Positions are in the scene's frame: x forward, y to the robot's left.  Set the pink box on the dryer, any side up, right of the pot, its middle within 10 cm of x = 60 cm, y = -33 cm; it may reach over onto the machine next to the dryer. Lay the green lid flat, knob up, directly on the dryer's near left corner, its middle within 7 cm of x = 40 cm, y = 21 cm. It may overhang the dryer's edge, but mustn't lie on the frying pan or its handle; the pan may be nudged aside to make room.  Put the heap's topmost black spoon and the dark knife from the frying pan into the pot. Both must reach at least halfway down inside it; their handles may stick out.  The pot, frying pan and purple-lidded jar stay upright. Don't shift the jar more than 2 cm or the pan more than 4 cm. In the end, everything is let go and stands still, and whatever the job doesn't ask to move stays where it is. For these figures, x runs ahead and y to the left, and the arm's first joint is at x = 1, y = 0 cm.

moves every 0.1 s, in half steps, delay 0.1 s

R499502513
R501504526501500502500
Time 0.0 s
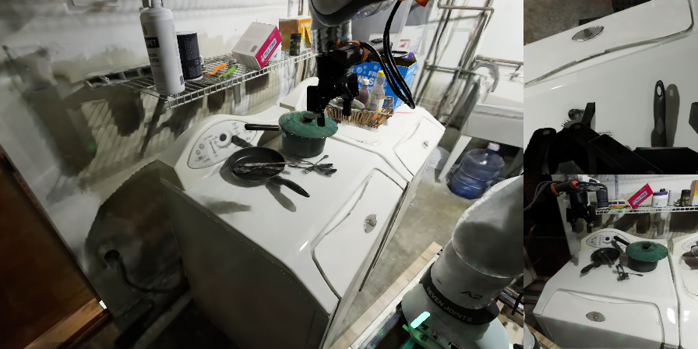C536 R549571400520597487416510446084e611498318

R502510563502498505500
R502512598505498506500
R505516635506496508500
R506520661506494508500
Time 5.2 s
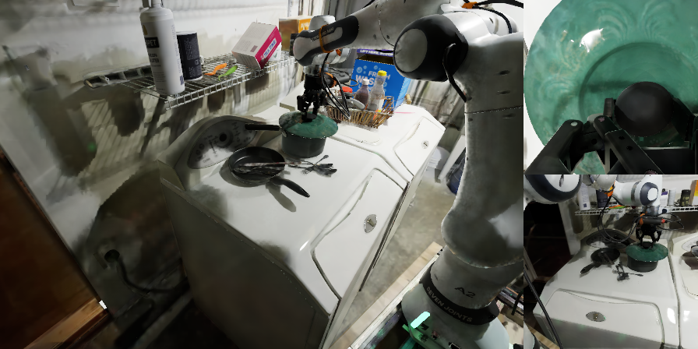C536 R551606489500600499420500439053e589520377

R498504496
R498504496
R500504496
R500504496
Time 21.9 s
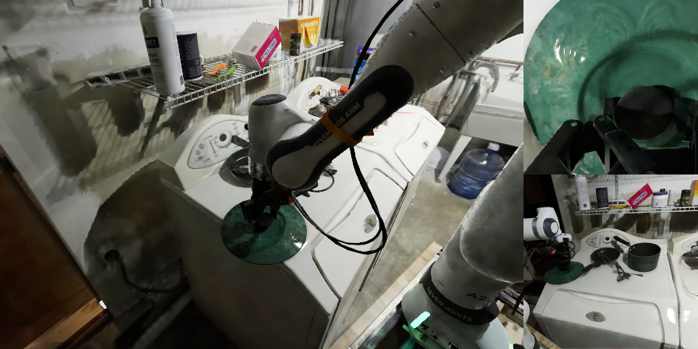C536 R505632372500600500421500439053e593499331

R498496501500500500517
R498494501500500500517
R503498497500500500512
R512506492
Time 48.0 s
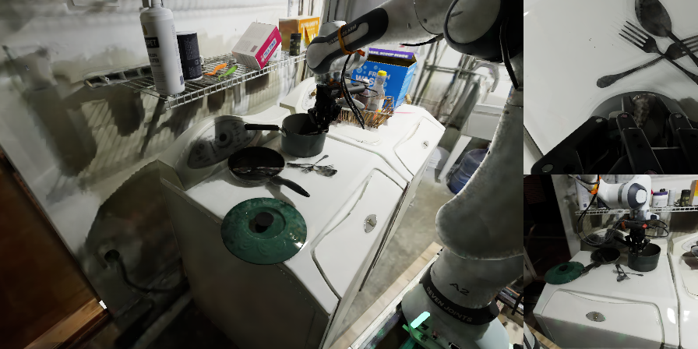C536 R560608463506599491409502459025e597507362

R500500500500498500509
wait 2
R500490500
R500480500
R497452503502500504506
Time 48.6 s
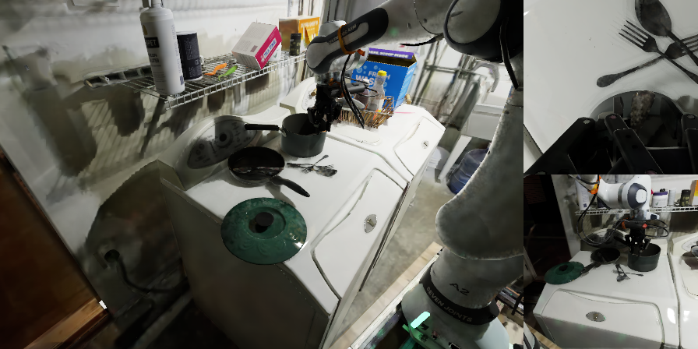C536 R560608464506599491409502459038e597507362

R494428507503500507506
R480400520505502522511
R469382529506502534507
R454374544508504553511
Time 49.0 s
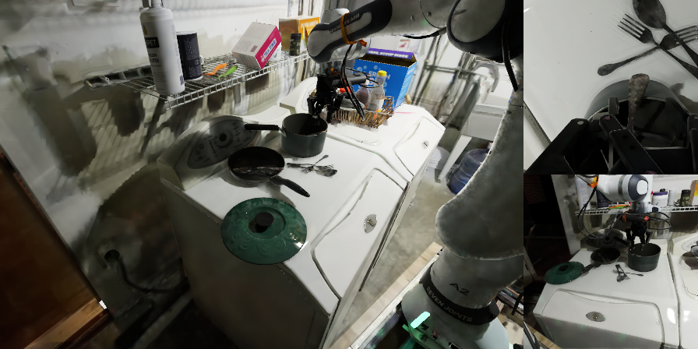C536 R557596467500600494409498459051e598506360

R447372558511504563507
R442374567511504569511
R438376573515504572507
R435378579515506574511
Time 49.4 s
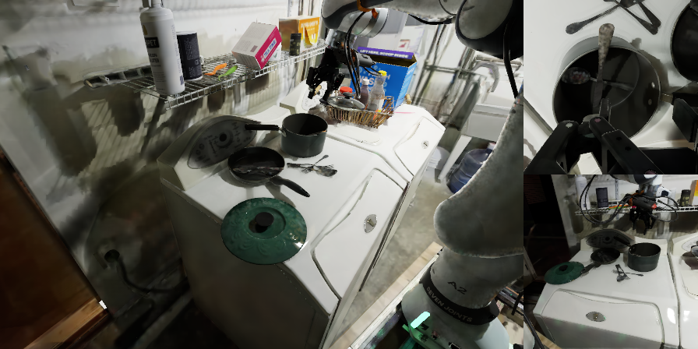C536 R550576476468595500413471461064e601506360

R431378585517506573507
R431380592517508573512
R429380597518508575507
R431382601518508575511
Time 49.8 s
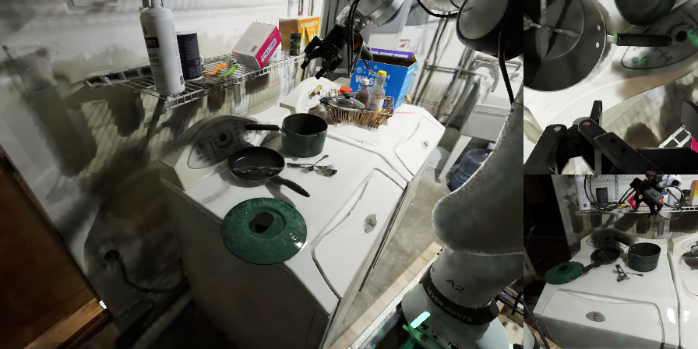C536 R540557485437577508427444460078e603507362

R434380602518508575506
R442388596517508569505
R448396591517508563500
R462422576513508549500
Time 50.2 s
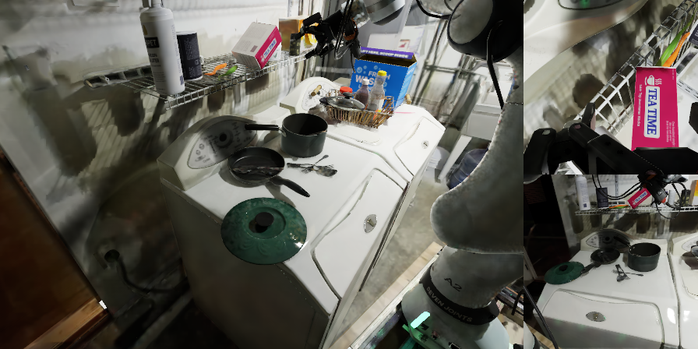C536 R530540496415550515449426456084e604510368

R473442562510508537500
R485466546506508524500
R493480534505506515500
R498490525502506510500
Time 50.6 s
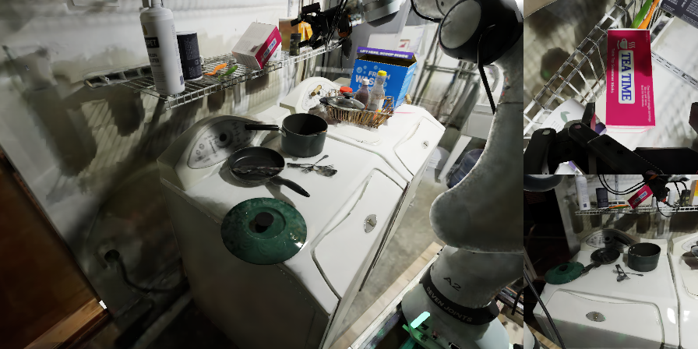C536 R527534501409538517458421455084e605512372

R501492522503506507500
R503496521503506507500
R503496521503506507500
R503500516501504506500
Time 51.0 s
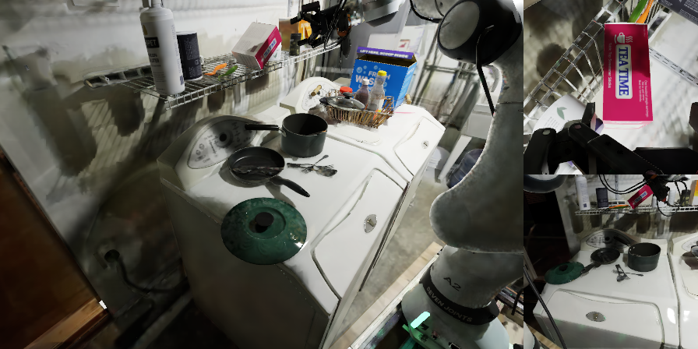C536 R527532503409536518460421454084e605513373

R503502512
R501500506
hold
hold
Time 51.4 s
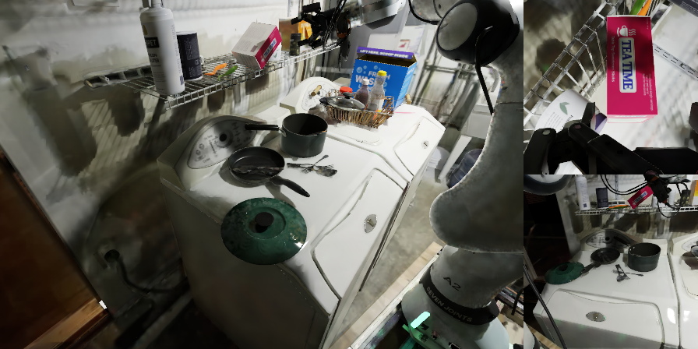C536 R527533504408534519461420455084e605513373

hold
hold
hold
hold
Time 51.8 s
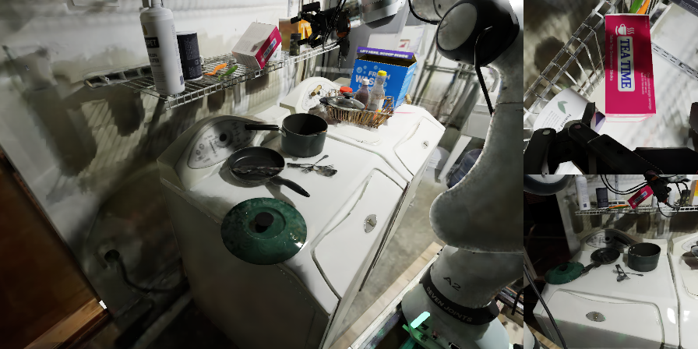C536 R527532504408534519461420454084e605514374

R495502502
R489504505500502500500
R472508515
R458512523501504502500
R441516529
R431520531
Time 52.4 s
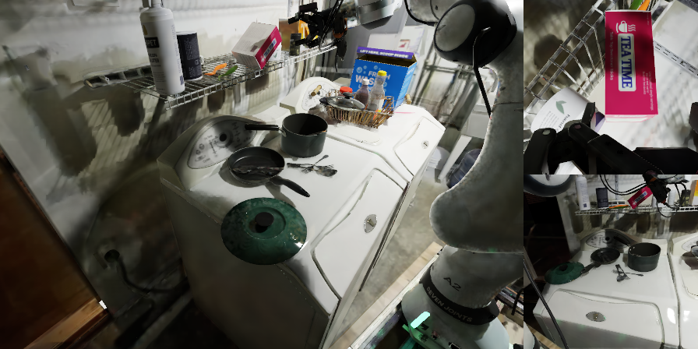C536 R524533506408533520461420454084e604515375

R425522529
R426524526
R434524523
R442522522
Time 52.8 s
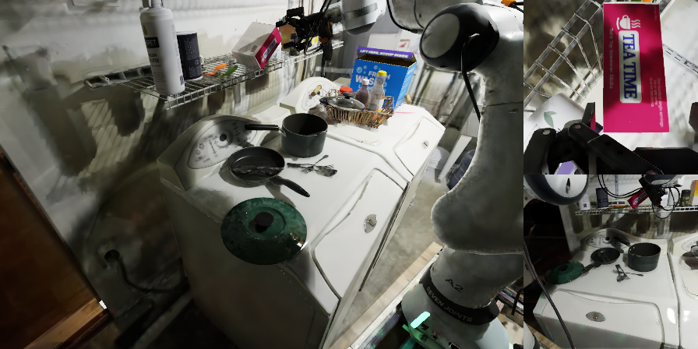C536 R513536509407532521462420454084e600518379

R455518518
R469514514
R483508510498502495460
R494504505498502495460
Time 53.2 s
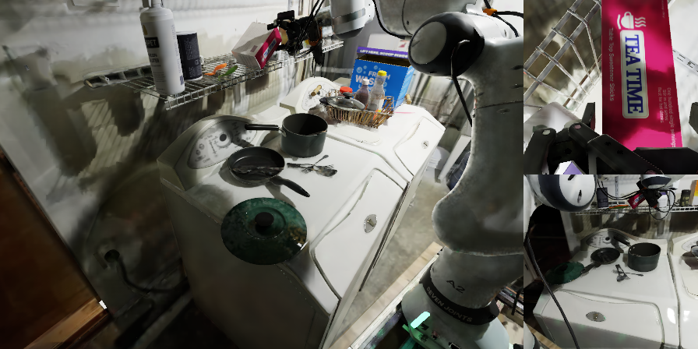C536 R507538511407530521463419454081e598522382

R498502501498502495460
R499500498498502495460
R500502496498500495460
R499502494498500495460
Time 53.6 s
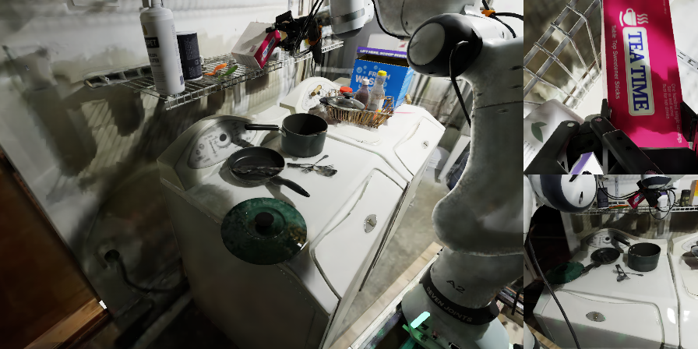C536 R507538512407530522463420454058e597522382

R499502494498500495460
R499502494498500495460
R499502494498500495490
R499502494498500495490
R499502494498500495490
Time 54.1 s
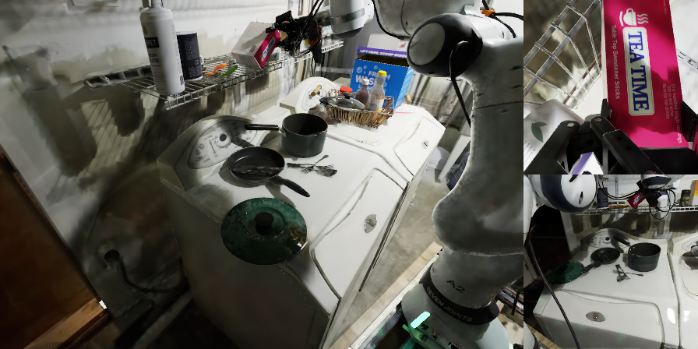C536 R507538512407530521463420454058e597522382

R499502494498500495490
R500502496
R500504496
R501504497
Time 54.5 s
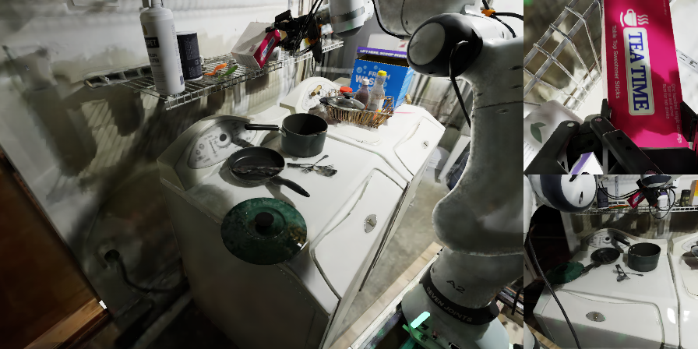C536 R506537511408532521461420454058e597522382

R501504497
hold
R501496497
R501490497
R504476494
R507460490
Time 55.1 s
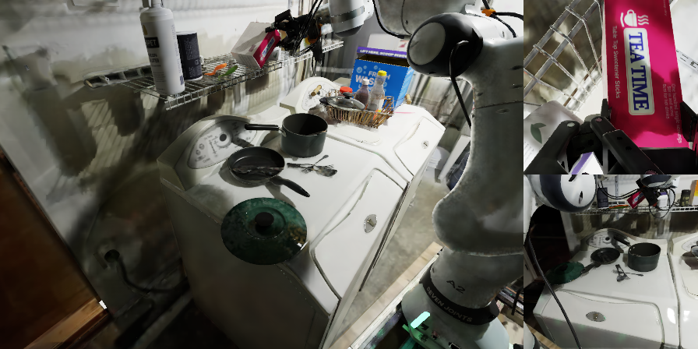C536 R506537511408533521460420455058e597521382

R527450473
R545444454
R577454426
R603466402
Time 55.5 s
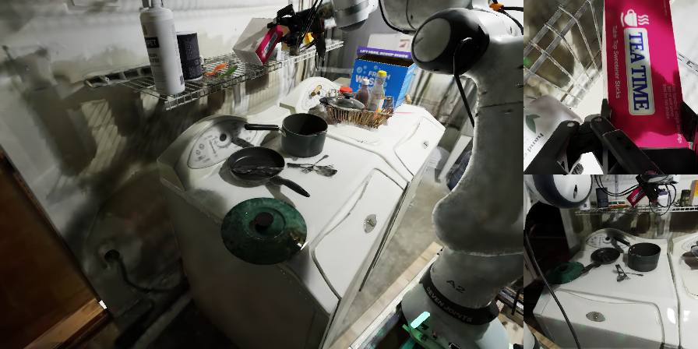C536 R509533509409535522459421455058e598519379

R622480386502500504490
R631490376
R637512384514504496490
R637528395523506492490
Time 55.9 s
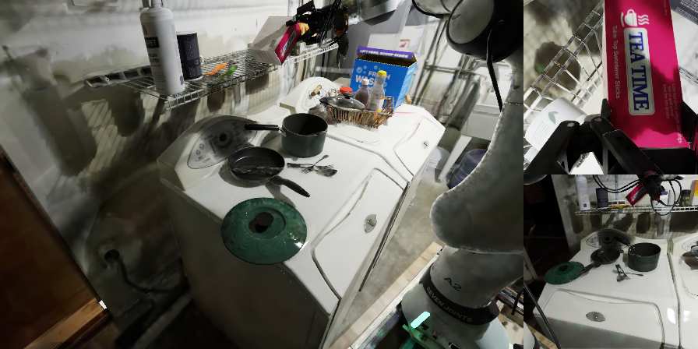C536 R529532495410537522457422455058e604507363

R640552416534510483490
R640566431542510477490
R642576450549514472490
R642582461552516470490
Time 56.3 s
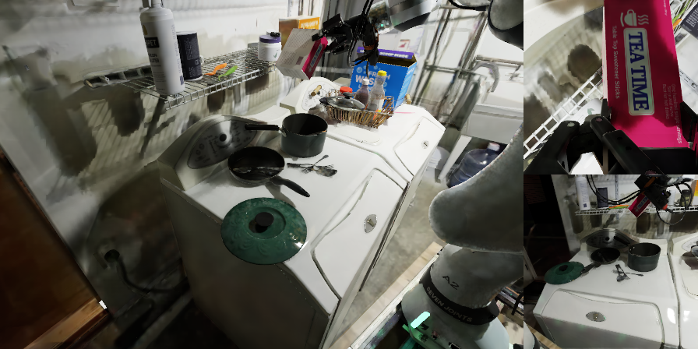C536 R549541487416544530447434447057e607501349

R640582466555516467490
R641582468555516467490
R642578470556516464490
R643576472556516464490
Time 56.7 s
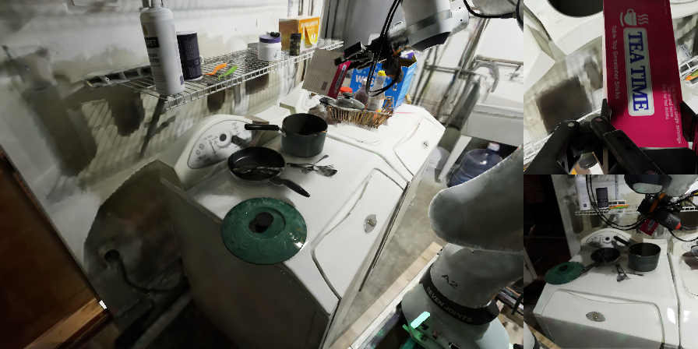C536 R574558483429550550430463439057e607498337

R633578474554516465490
R622580479551514466490
R589586484541510473490
R562592492532508479490
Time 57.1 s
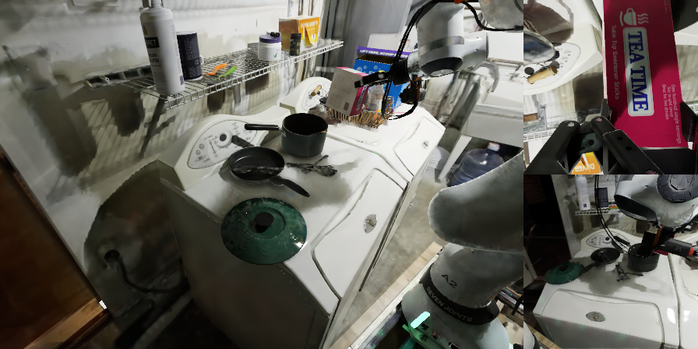C536 R591571480440548564423487438057e608498333

R527598501523504488490
R506606513516504491490
R494608520511502495490
R487608525509502496490
